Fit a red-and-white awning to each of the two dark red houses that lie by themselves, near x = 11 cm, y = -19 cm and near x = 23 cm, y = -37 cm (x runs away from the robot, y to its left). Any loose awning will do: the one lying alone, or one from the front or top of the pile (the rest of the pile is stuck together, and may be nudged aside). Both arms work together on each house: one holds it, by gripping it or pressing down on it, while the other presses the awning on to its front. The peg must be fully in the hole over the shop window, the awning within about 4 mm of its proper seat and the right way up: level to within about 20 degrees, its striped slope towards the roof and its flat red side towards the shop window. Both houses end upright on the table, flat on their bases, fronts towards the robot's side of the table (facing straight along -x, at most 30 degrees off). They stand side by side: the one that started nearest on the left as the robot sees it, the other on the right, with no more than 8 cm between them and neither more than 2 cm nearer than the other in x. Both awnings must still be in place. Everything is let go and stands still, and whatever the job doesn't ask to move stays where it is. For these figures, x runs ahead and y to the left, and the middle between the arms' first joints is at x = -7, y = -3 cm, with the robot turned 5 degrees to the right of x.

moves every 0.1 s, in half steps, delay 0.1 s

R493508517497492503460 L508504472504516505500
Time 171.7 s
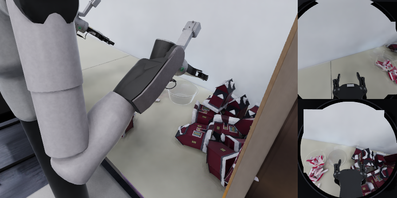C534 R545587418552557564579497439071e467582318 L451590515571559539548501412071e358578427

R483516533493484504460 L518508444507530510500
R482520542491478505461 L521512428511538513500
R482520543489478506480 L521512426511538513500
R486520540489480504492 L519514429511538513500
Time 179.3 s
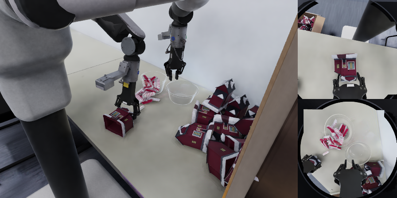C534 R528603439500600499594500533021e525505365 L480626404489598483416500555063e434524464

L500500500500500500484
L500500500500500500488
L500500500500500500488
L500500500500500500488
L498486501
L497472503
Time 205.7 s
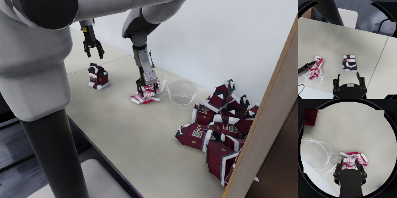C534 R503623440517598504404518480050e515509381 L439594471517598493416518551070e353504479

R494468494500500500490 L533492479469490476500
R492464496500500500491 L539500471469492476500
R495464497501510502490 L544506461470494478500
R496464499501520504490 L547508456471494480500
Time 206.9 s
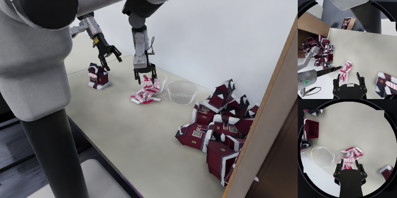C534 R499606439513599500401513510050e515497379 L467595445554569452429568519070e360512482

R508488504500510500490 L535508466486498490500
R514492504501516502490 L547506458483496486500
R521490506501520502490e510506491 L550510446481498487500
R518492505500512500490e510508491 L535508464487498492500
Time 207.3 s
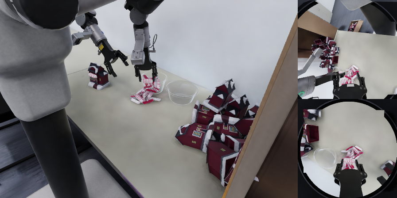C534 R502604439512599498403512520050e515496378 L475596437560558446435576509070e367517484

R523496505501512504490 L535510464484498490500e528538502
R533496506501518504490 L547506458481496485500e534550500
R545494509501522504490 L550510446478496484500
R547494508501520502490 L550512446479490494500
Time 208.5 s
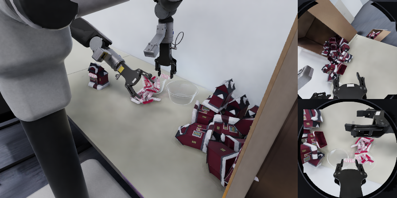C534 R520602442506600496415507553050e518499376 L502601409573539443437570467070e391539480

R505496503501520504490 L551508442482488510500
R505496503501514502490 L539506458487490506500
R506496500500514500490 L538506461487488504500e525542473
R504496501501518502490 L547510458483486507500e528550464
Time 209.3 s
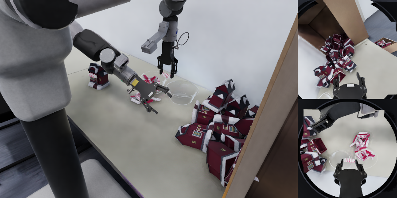C534 R521600443501600496429504570050e519500375 L517605392577536448437553444070e404553468

R506494500501518502490 L541508458482486508500
R506494500501520502490 L537510463478484511500
R507492502501524502490 L538512473477480514500
R505494503501518502490 L526508475482486508500
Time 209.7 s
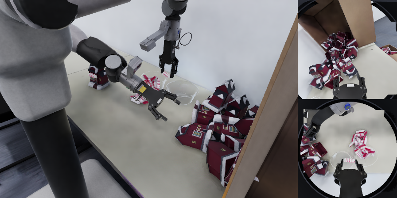C534 R522599443498600496441502580050e519500375 L525607383580535452440538429070e409560461

R505494503501518502490 L522508483482484508500e501534462
R503494501501522502490 L524510488480482510500
R503494501501518502490 L519508486480484510500
R501494502501516504490 L516508491484486509500
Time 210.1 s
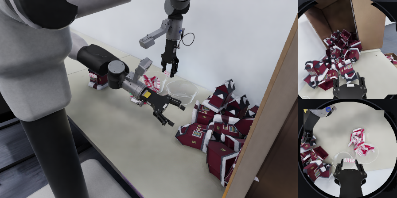C534 R522599443496600496451502587050e519500374 L529608380583534455446525419070e410565454

R501494504501516504490 L515506493484486509500
R503494501501516502490 L513506496486488509500
R501496502501514502490e498488501 L513506496485488507500
R498498501500508500490e496488501 L508504499493492504500
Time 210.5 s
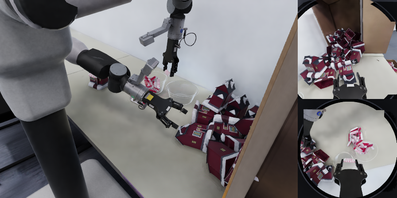C534 R522598443493600497461500592050e520499373 L531609378584535458452513413070e410568449

L506506498486488509500
L508508499478482511500
L508506498482486510500
L504504501493492504500
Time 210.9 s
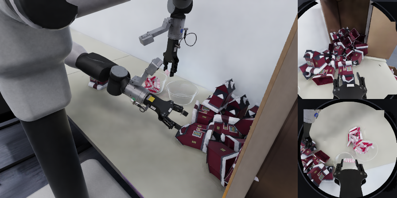C534 R523598443494600497462501593050e519499373 L532610377585536461458500409070e409571446

L504500505e494508489
hold
hold
hold
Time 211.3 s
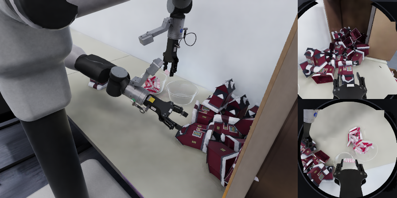C534 R523598443494600497462501593050e519498374 L532610377586536463460500408070e409572444

hold
L505524503
L507542502
L503544501
L501536496
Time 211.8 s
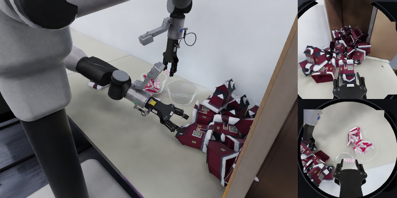C534 R522598443494600497462501593050e519498374 L534616378586536463461500408070e410572442

L503530495
L502528493
L499518496
L499516496
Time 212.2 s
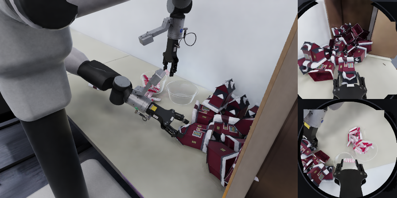C534 R522598443494600497462501593050e519498374 L535620378586536463461500408070e411573440

L499516496
L498518494
L500516494
L500516494
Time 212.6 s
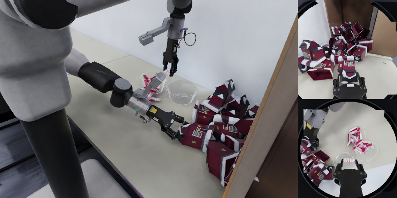C534 R522598443494600497462501593050e519498374 L535623378586536463461500408070e411573439

L499514496
L497508497
L497504497
L499502496
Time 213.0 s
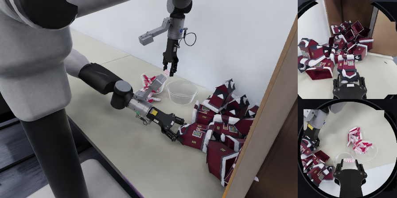C534 R522598443494600497462501593050e519498374 L535624377586536463461500408070e412573438

L499502496
L497502497
L497502497
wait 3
L500500500500500500477
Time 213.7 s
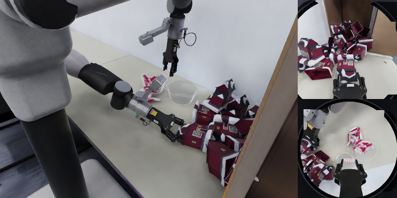C534 R522598443494600497462501593050e519498374 L535624377586536463460500408070e412573438

L500500500500500500477
L500500500500500500485
L500500500500500500488
L500500500500500500488
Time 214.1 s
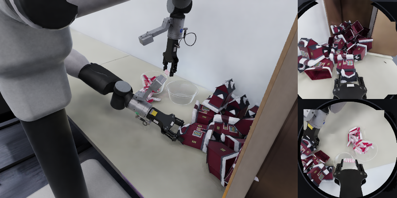C534 R522598443494600497462501593050e519498374 L535624377586536463460500408060e411573439

L500500500500500500488
L490486503
R497502499 L482472508
R495502497 L467464515
R494502495 L456464520
R494500495501506504490 L447478523
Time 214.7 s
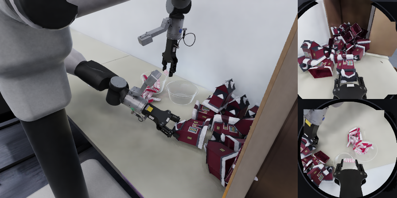C534 R521598443494600497462501592050e520498373 L529619379585536463460500408060e405573443

R496500495500512506490 L440492523
R494498495500516506490 L432500524
R490498495500516506490 L429500522
R486498494501514508490 L429500522e429498521
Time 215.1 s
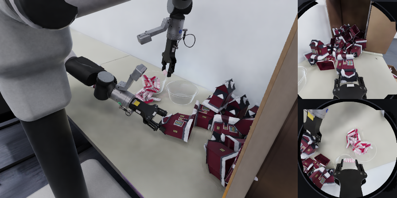C534 R520598442490599498471499596050e520498372 L516618383586536463460500408060e394573450

R486496494500514506490 L428500525e426496517
R490496495499510504490 L448500521
R486494496499508504490 L451498524
R484492497500512506490 L443496526
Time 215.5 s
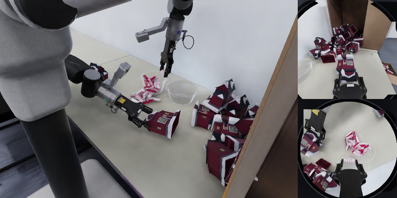C534 R517597441486599499479498598050e521498370 L504617387586536463460500408060e382571454

R484494497499510504490 L443502526
R484494495501510504490 L443502526
R479494494502510506490 L438498530
R482494495500510506490 L442502529
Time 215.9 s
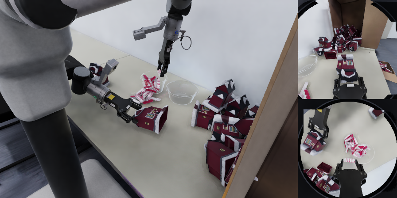C534 R513596440483599500487497599050e522497369 L492617393586536463460500408060e372567458

R479496494499510504490e500488494 L442502529e440476509
R474496491499512504490e501486491 L439500534e437472507
R480498490499510504490 L446500536
R471498482501510504490 L446500536
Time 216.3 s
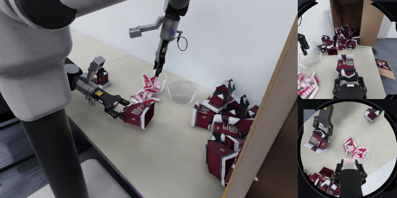C534 R508596439480598501494498600050e523495367 L481618399585536463460500408060e361561461

R459500475501512504490 L443498539
R460500475499508504490 L450502535
R457500470500508506490 L455502529501498502490
R446500463500510506490 L456500527
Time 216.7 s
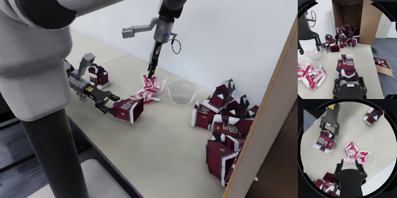C534 R500596435477597503502497600050e524494362 L471618405586536463461500408060e353554463

R437502455500508506490 L453502532
R462500472e512508473 L471502520
R462500472499506503490e512512473 L474502519
R449502466499510504490 L471498520
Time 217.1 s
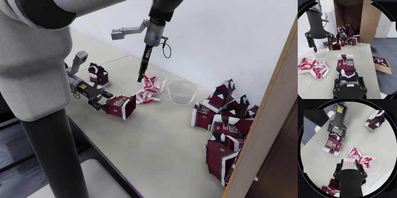C534 R492596428476597504507497600050e526494357 L464618409586536463461499408060e348549465

R433504454500508506490 L465502528
R457502470501506504490 L476500518
R455502472502506506490 L478500517e482486495
R446504469500512506490 L475498521e480482496
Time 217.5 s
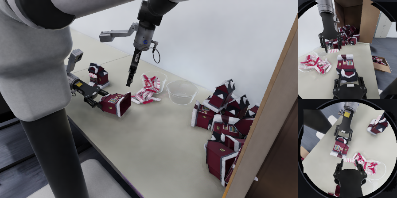C534 R481597422473596507513497599050e528495353 L458618413586536463460499408060e345544465

R450506470500508506490 L478500522
R455512477500508506490e508526487 L485502518
R457516482500514506490 L488502514
R462514485498510507490 L494502513
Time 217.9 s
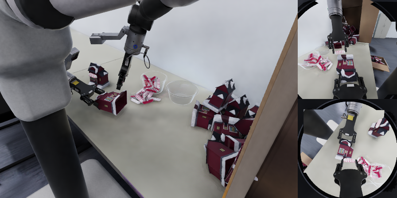C534 R472600417470595509521497598050e529498351 L455618416586536463461499408060e343542465

R471516488500508506490 L499514509
R476518491500510506490 L500522506
R477518488497508505490 L501522502
R487516492499510504490 L502520499
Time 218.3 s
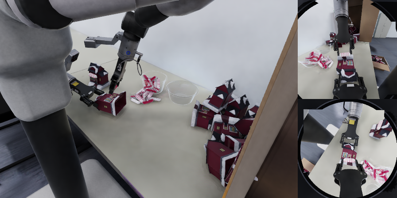C534 R467603415468594510527499596050e530502350 L454621417586536464461500408060e343543465

R489516493502510506490 L502520499
R493514490500508506490 L500518500
R495510491497506505490 L500514500
R496510495499508504490 L500508500
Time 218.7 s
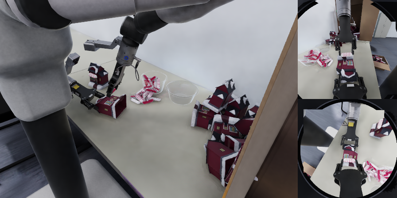C534 R466605414466593512532499595050e530505348 L454624417586536464461500408060e344545464

R499514496499510504490
R498514492499510504490
R500512494499508503490
R498508494
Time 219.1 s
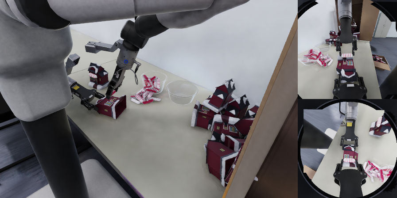C534 R466608413465592515538500593050e531507347 L454624417586536464461500408060e344545464

R499504496
hold
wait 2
R494508502
R489514506
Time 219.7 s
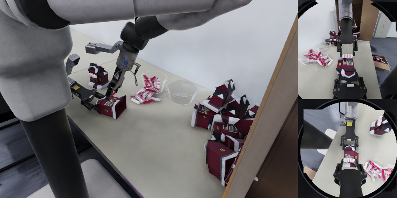C534 R465608413465592514538500592050e531508347 L454624417586536464461500408060e344545464

R480516510
R475516512
R480510509
R485510507
